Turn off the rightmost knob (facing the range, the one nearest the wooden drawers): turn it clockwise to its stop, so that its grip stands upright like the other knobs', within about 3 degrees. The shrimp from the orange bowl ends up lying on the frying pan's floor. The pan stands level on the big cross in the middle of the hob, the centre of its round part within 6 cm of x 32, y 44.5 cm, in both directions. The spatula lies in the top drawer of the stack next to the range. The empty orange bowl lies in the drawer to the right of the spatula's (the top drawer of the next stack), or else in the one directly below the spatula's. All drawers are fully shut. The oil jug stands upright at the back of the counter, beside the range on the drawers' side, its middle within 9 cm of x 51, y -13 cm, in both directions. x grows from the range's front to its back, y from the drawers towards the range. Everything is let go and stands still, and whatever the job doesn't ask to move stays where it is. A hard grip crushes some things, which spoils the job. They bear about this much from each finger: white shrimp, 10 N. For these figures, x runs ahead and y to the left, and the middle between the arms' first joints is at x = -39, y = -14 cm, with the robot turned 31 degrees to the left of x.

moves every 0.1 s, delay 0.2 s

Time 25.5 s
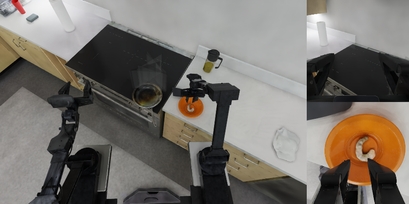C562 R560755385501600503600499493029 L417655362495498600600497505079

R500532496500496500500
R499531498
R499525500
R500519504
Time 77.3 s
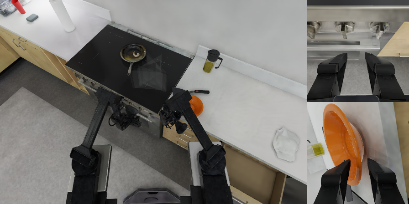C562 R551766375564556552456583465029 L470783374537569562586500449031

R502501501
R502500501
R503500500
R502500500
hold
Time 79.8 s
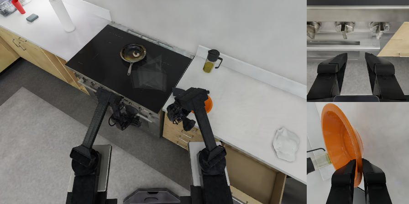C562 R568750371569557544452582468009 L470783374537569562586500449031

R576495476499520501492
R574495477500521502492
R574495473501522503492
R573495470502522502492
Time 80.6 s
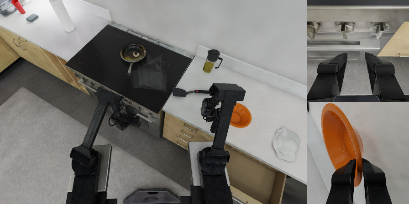C562 R621747352579560506440580496009 L470783374537569562586500449031

R546500437501520505492
R540501433501520505492
R529503428500520506492
R521503425500519506492
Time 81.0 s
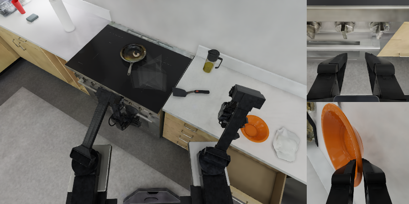C562 R640747332576564487437577514009 L470783374537569562586500449031

R514504422501520506492
R510504421501522506492
R508506421502523506492
R508506422504524504492
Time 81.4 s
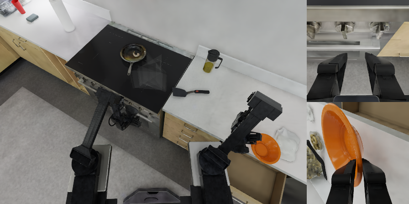C562 R647749305566569470438572530009 L470783374537569562586500449031

R505515433504521504492
R503523444503518505492
R500535466502511506492
R500541481502506505492
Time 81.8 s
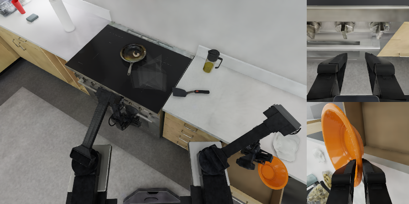C562 R650753280552573457445568549009 L470783374537569562586500449031

R499545493501502505492
R499546498501501505492
R499546499501501504492
R498546499502500504492
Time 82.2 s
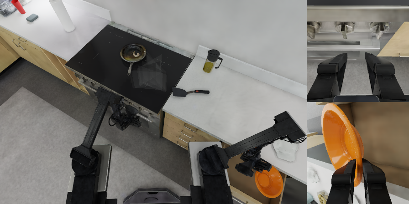C562 R650767275546577455444564553009 L470783374537569562586500449031

R498546498502501503492
R498546499503501502492
R498546499503501502492
R497546499503501502492
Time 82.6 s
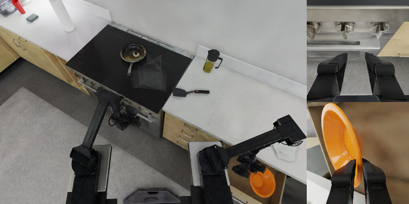C562 R651783276543580457442560555009 L470783374537569562586500449031

R497538498502501501492
R497529499502501501492
R498516499
R498508498
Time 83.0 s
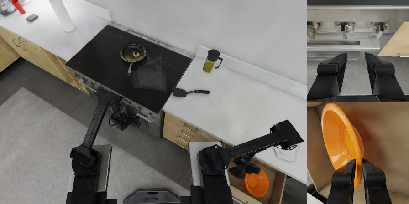C562 R651797276542581460442558557009 L470783374537569562586500449031

R496503498
R497502499
R496502499501501501539
R496502499500501501539
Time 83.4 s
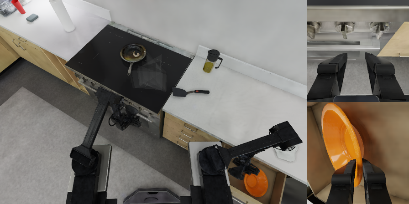C562 R651798276542581460442558557009 L470783374537569562586500449031

R496502498500501501530
R497501499500500500510
hold
hold
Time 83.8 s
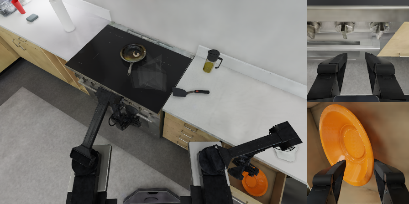C562 R650799275541582460442557558046 L470783374537569562586500449031

hold
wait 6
R496493503
R494487506
R494468509
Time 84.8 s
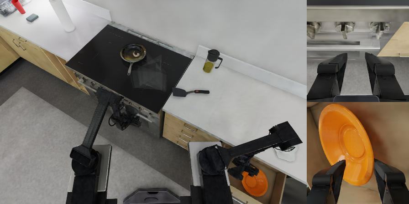C562 R649799275541582460442557558046 L470783374537569562586500449031

R497452513
R498443506501499499477
R498442498501499499477
R495457486504496501487
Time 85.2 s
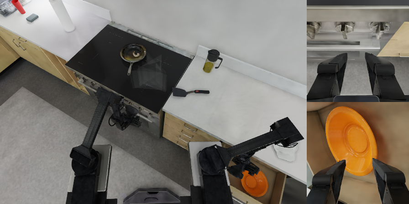C562 R647786277541582460443557558037 L470783374537569562586500449031

R492472476507494502500
R488486468509493503500
R488493465510492502500
R488497465510491502500
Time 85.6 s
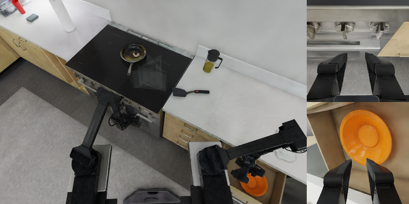C562 R643774269541585467438552559024 L470783374537569562586500449031

R488496465510491502500
R489496466510492502500
R488497465510492502500
R489497465509491502500
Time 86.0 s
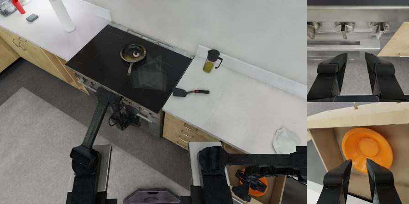C562 R638774256540590481431543559024 L470783374537569562586500449031

R492496463508491501500
R495496465506491501500
R495496467505491501500
R497497470504491501500
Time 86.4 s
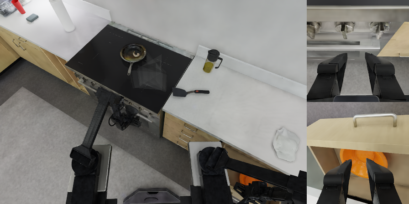C562 R632774245538593496426533559024 L470783374537569562586500449031

R497497471503492500500
R498499473503492500500
R498502474503492501500
R497512474502492501500
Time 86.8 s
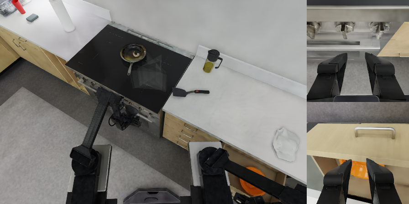C562 R629774237537593506422527557024 L470783374537569562586500449031

R495521475501492501500
R497543481500495500500
R500560485
R504564491
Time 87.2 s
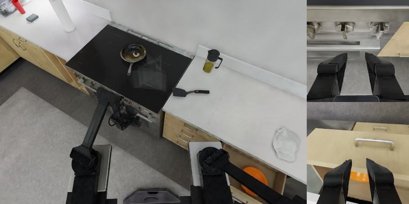C562 R626782230535593512418524552024 L470783374537569562586500449031

R505560494
R507541500499500501500
R509525505500500503500
R512511510501499504500
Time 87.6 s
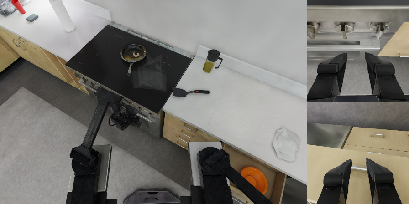C562 R626802230534593513418523553024 L470783374537569562586500449031

R514505514501498504500
R515502516500498503500
R515501517500498503500
R522500528
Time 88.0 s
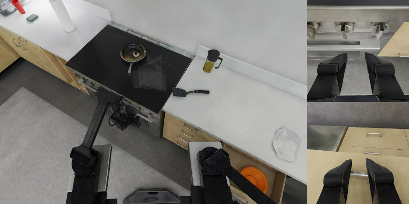C562 R628805235530594515417517554024 L470783374537569562586500449031

R530499541500496500500
R535499552500496499500
R536499556500496499500
R537499555499496499500
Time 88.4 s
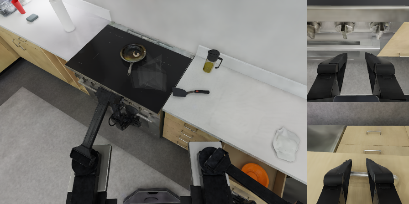C562 R635806245528595515418515555024 L470783374537569562586500449031

R535498555499496499500
R534498554499497499500
R535498554500497499500
R537497553500497498500
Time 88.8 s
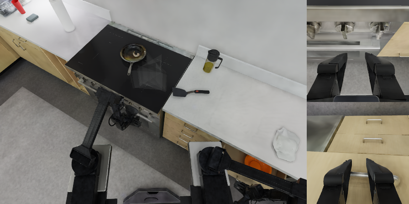C562 R645806262527595515418515555024 L470783374537569562586500449031

R538497553499496498500
R535496547499496498500
R532495541499496497500
R529495533499497497500
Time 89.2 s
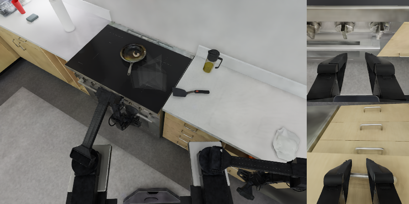C562 R654807279526595516417513555024 L470783374537569562586500449031

R526495528499497497500
R525494526499497497500
R525494526499497497500
R525494525500497497500
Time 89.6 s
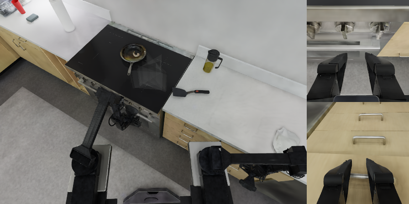C562 R659807287526595516417513554024 L470783374537569562586500449031

R524494524500497496500
R521494518500497496500
R517494513500497497500
R515494509500498497500
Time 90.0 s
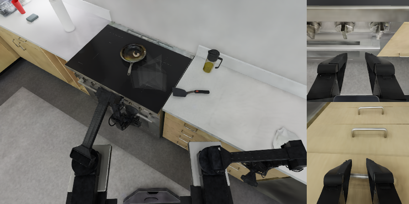C562 R662807293526595516417513554024 L470783374537569562586500449031

R514494507500497497500
R510490502499497495500
R507485496498497494500
R499475483498499493500
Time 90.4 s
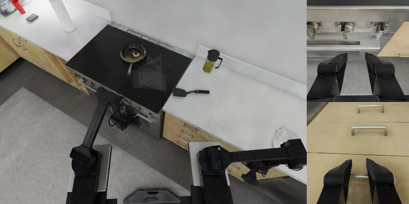C562 R662807293526595516416514553024 L470783374537569562586500449031

R492466471497501492500
R492469468497503493500
R491477473498504496500
R496486486499502498500
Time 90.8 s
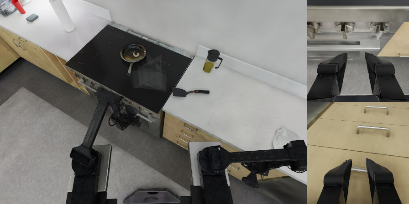C562 R660799286533593514416522550024 L470783374537569562586500449031

R500492493
R502495497
R502495498
R503495498
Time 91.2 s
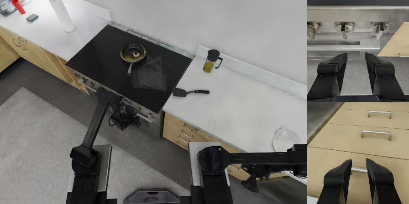C562 R658796283534593513418523551024 L470783374537569562586500449031

R502496498
R502497498
R501498498
hold
hold
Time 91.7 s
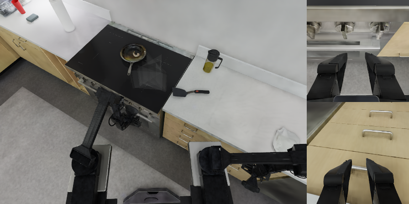C562 R659795283535593512418524551024 L470783374537569562586500449031

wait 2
R498493501
R498485502
R496465505
R493450507
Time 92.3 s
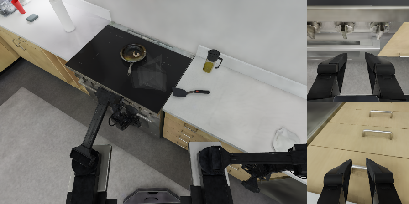C562 R658793283535593512418524551024 L470783374537569562586500449031

R488438512
R485432518
R481445527498490498500
R477460533496481497500
